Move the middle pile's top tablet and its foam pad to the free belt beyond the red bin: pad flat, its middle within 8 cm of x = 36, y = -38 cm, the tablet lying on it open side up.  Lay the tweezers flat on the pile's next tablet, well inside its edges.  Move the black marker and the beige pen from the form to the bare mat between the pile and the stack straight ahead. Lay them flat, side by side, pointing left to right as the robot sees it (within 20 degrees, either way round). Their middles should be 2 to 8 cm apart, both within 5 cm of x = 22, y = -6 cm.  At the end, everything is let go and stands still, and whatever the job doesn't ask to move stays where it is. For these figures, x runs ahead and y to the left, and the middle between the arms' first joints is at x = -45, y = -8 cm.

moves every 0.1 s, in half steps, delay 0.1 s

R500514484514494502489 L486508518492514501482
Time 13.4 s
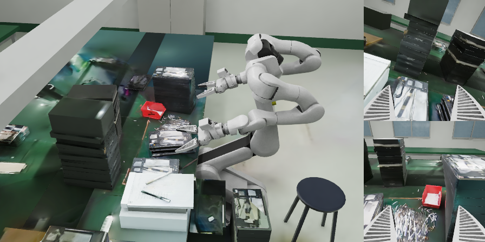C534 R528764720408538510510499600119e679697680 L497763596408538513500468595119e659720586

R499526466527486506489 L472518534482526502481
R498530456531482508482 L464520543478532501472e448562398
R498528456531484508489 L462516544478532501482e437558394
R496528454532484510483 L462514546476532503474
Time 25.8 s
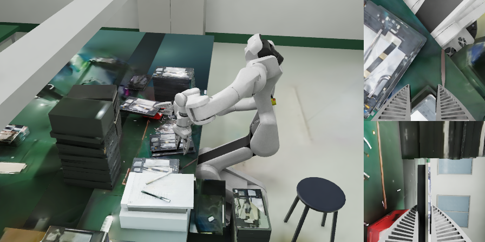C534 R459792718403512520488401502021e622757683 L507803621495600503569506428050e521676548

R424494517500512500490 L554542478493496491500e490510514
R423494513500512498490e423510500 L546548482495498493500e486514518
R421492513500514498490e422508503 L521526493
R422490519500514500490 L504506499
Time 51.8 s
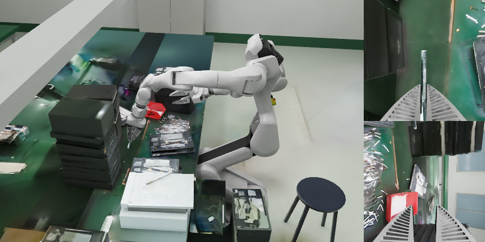C534 R489775719408534519466406507042e652745711 L430803650468595505594532493008e508670603

L478542564499512508493
L482548559499512508493
L486554548499510506493
L492558542501506504493
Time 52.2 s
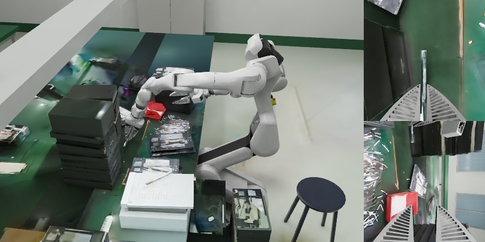C534 R489775719408534519466406507042e652745711 L425811661462592506591538485008e510679614

L497550525
L504542514500502498493
L503524506500502498514
L503510506500502500513e499512496
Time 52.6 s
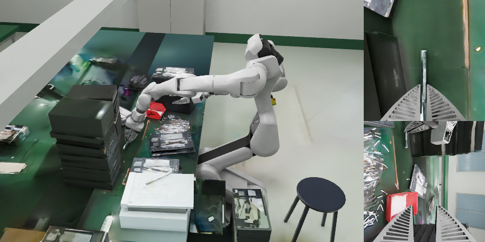C534 R489775719408534519466406507042e652745711 L424818664462592506591538484009e512687620

L500504502500500500511e497506490
L505508495
L503506495
L499502496
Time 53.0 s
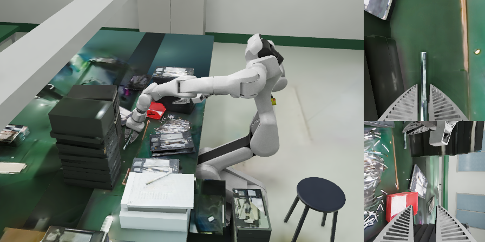C534 R489775719408534519466406507042e652745711 L424818665462592506591538483019e512688619

L499502496
L503494495
L507486495
L512466496500500500512
L514450498502500502512
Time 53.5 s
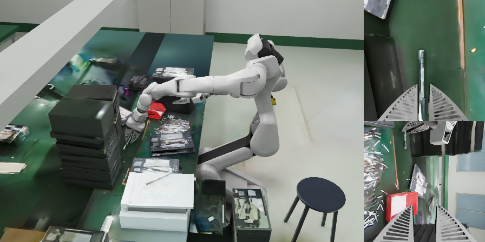C534 R489775719408534519466406507042e652745711 L427816664463593506591538483025e511684616

L514440498502500502521
L515440494500498500517
L506460499500498502509
L496482503
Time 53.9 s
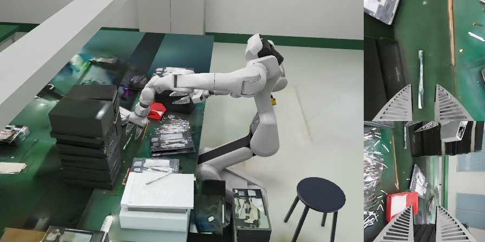C534 R489775719408534519466406507042e652745711 L430806663462592506591538483045e509676611

L496496503
L499496504
L499496504
L499496504
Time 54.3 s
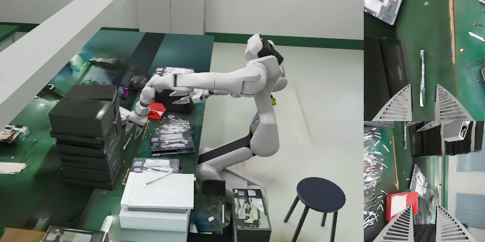C534 R489775719408534519466406507042e652745711 L430806663462592506591538484045e509675611

hold
hold
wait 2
L509490477499510494500
L521480451498518488500
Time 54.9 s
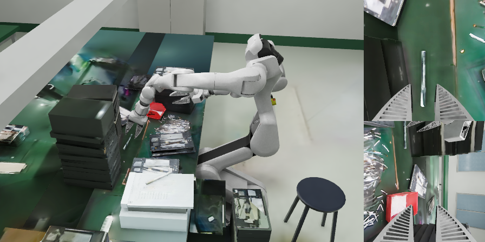C534 R489775719408534519466406507042e652745711 L431806662464593507591537481045e508673608

L522470438498520488500
L520468441498520488500
L522470440498520488500
L522470440498520488500
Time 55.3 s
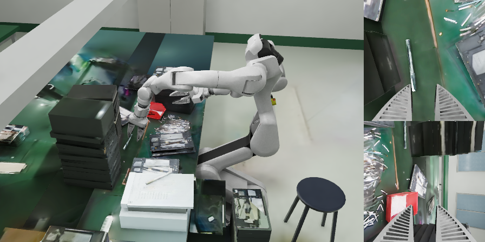C534 R489775719408534519466406507042e652745711 L436801649474596509590528467045e508666596

L524470440498518488500
L524470440501518490500e507476436
L524472440501516490505e509480434
L528476438500514488505
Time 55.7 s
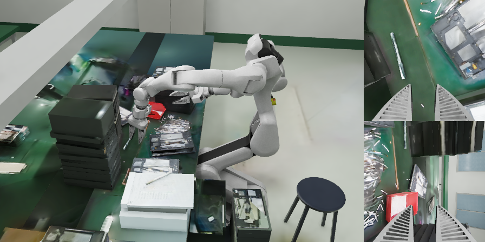C534 R489775719408534519466406507042e652745711 L441796637483598511587521455047e509660585

L528478438500514488500
L526476438501514490500
L526478438501512490500
L526478438501512490500
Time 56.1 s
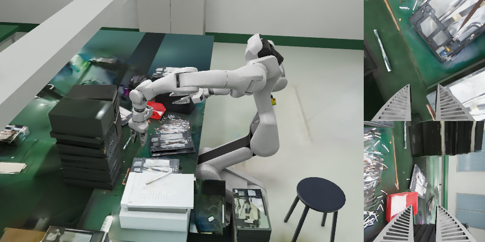C534 R489775719408534519466406507042e652745711 L447793624492599512584513447049e512657575

L526478438499512492500
L524478436499510494500
L528478438501508494500e523498444
L528480438501508492500e523500444
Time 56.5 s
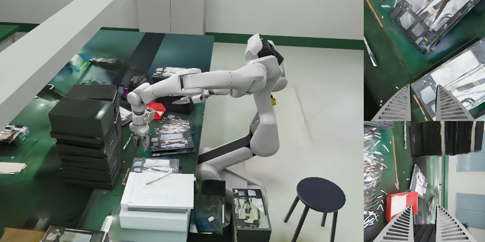C534 R489775719408534519466406507042e652745711 L452789611497599511580509441049e515655566

L529482435501506492500
L525482434499506494500
L525480436499506496500
L528478440499508496500
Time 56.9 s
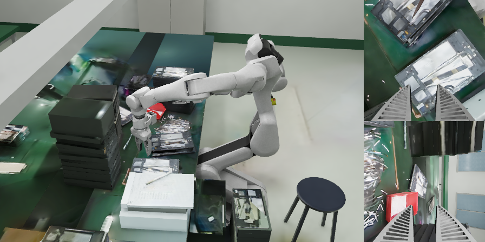C534 R489775719408534519466406507042e652745711 L458786598502599511578505437049e520654557

L528478438499508496500
L528478438497508496500
L528476438498508498500
L526474440498510498500
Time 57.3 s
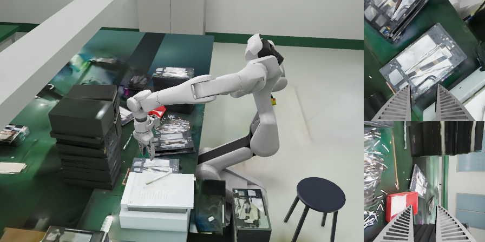C534 R489775719408534519466406507042e652745711 L464782585505599509574502433049e525653550

L526474440496510499500e527480478
L526474438496510499500e526478482
L520468443496510501500
L522472440496510501500
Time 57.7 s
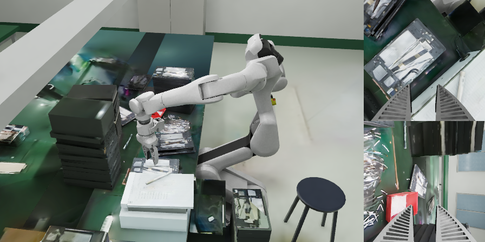C534 R489775719408534519466406507042e652745711 L470778572507600505569499428049e531650545

L515482464498508500500
L514486470498506500500e510484499
L517488463496508499500e510482501
L506478469496508501500
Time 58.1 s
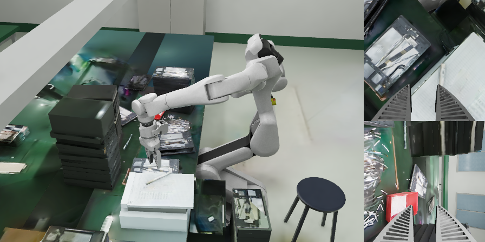C534 R489775719408534519466406507042e652745711 L474776564508600503565497424049e535649542

L505486475
L509496477498504500500
L509500477
L509502481498504500500
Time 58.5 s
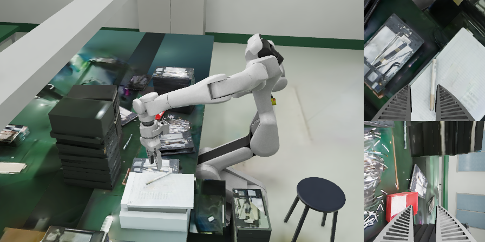C534 R489775719408534519466406507042e652745711 L475774560508600501563496423049e537648541

L508500485
L509500489498504498500
L506500487e500496502
L506502485
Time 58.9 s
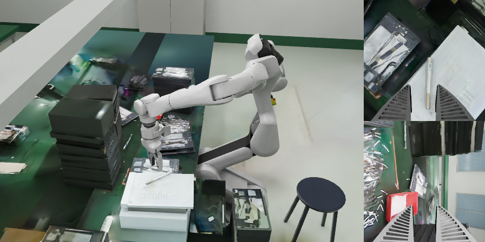C534 R489775719408534519466406507042e652745711 L476775557508600499562494421049e538648540

L504500485498504500500
L503500490
L501500496
hold
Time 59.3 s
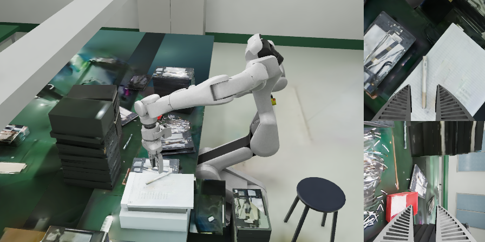C534 R489775719408534519466406507042e652745711 L476775555508600498561494421049e538648539

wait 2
L503520495502502502490
L505542491503502506490
L511550494503502504484
L508546501502500502490
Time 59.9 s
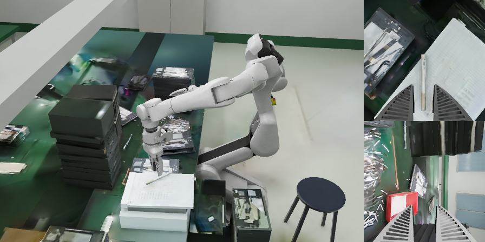C534 R489775719408534519466406507043e652745711 L477781554505600500559497419032e539650538

L506536501
L508530499
L506522499
L504514499
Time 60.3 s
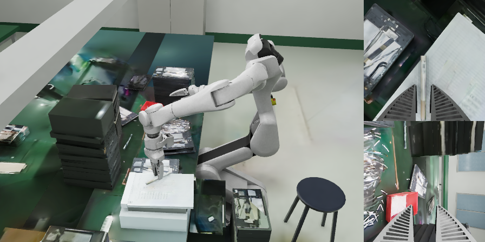C534 R489775719408534519466406507043e652745711 L478787554505600500559497420027e538653537

L502506500500500498474e501512494
L500502500500500500474e501510494
L507508495500498498492
L505504495498500498493
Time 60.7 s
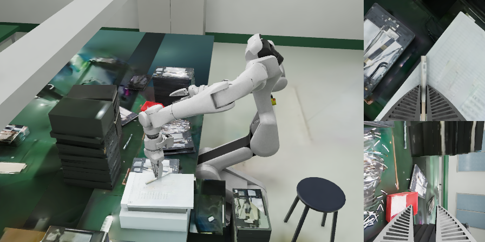C534 R489775719408534519466406507043e652745711 L477787555504600501559498420009e538654537

L505504495498500498493
L505496495
L506488497
L504468499
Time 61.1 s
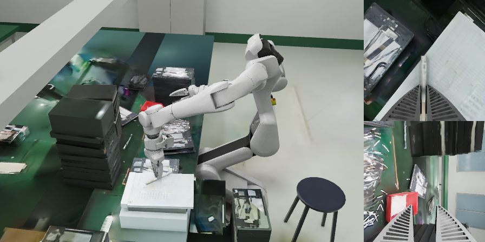C534 R489775719408534519466406507043e652745711 L478786554505600499559497420009e539653537

L500454502
L500446502
L501446504
L499466504
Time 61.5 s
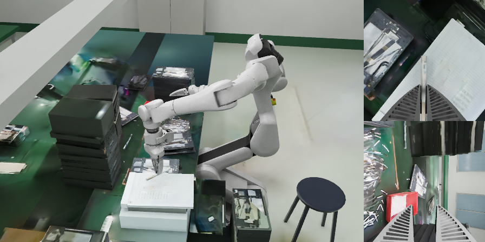C534 R489775719408534519466406507043e652745711 L478777554505600499560496420009e541651536

L500488502
L504498501
L504500501
L504500501
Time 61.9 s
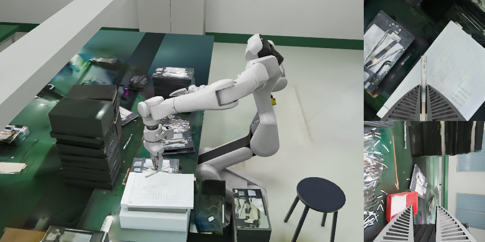C534 R489775719408534519466406507043e652745711 L477775554505600499560497420009e542650535

L504500501
hold
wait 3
L487504526502498502493
L475506552505498503493
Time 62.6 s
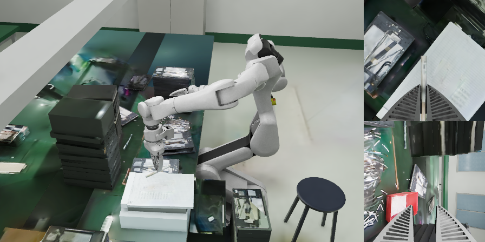C534 R489775719408534519466406507043e652745711 L477775556505600500560498420009e541650536

L470510563505498503493
L474514560503498504493
L474514560503496504493
L472514562505494503493
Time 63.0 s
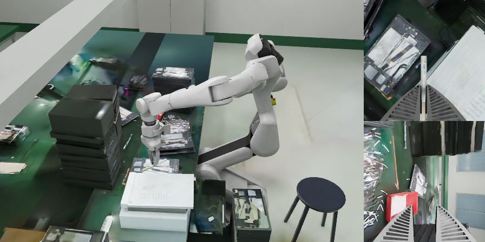C534 R489775719408534519466406507043e652745711 L471777569502600504561502421009e536648541

L472514562502494502493
L474516562502494502493
L474518560502494502493
L474518560502492500493
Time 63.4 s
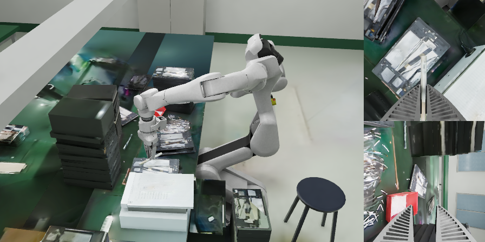C534 R489775719408534519466406507043e652745711 L465779584500600507565506424009e529648548

L474518560502490500493
L472520558500488502493
L472520558500486502493
L474520560502486500493
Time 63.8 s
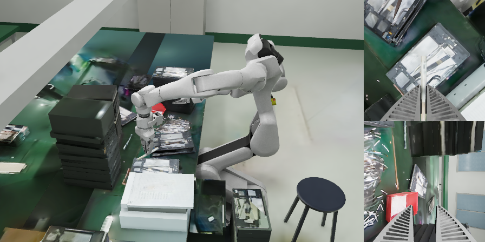C534 R489775719408534519466406507043e652745711 L461781595499600509571507429009e524649555

L474522558502486500493
L474524558500484500493
L474524558500484500493
L474526558500482500493
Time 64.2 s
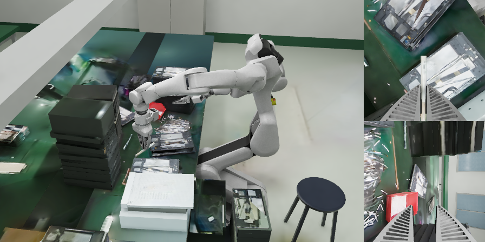C534 R489775719408534519466406507043e652745711 L456785608499599511578508438009e518651563

L474528558500482502493
L474528558500482502493
L476526558500480502493
L474528558501480504493
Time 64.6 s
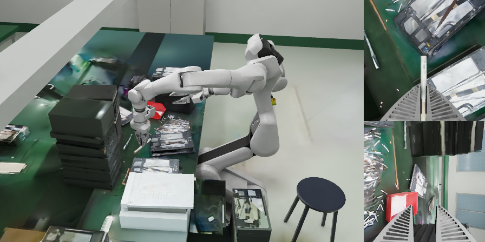C534 R489775719408534519466406507043e652745711 L451789621496599512585509449009e513655572

L474528558501482504493e481532539
L476528558499482504493e481534539
L477534554499482504493
L477534556501484506493
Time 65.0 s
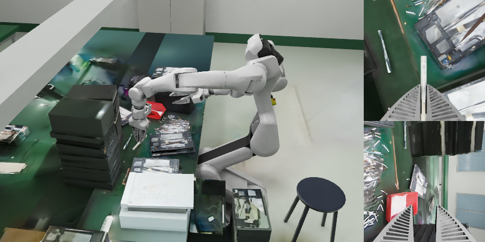C534 R489775719408534519466406507043e652745711 L446794633492599511591512460009e510660581

L476532558501484508493
L476532558499484508493
L475534556499484508493
L475536556499484508493
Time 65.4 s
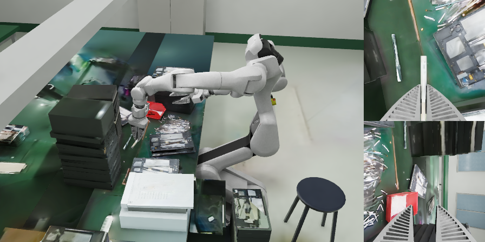C534 R489775719408534519466406507043e652745711 L441799645485598511594518470009e508666591

L477540554499486508493
L477542556499486510493
L481546551499488510493
L483550549499488508493
